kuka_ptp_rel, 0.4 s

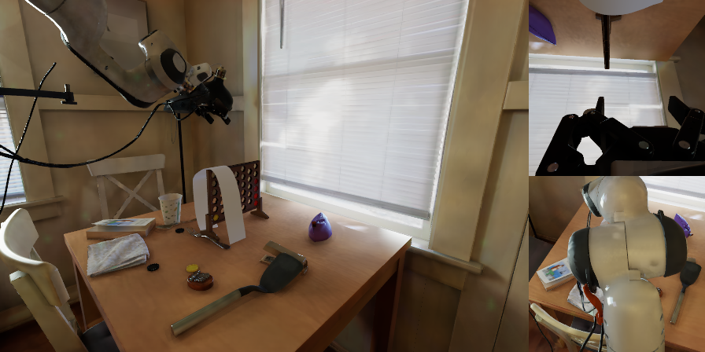R joints 35 21 -16 -97 -23 160 37, 760 289 399, 71 6 -70, -9 100 0, 88. Camera 184 -509 429, 69 69 -23, 70 -71 0

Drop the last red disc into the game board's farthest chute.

PTP_REL {A1 0.47, A2 -0.01, A3 -0.03, A4 0.16, A5 -0.34, A6 -0.41, A7 0.50}
GRIP(87.4)
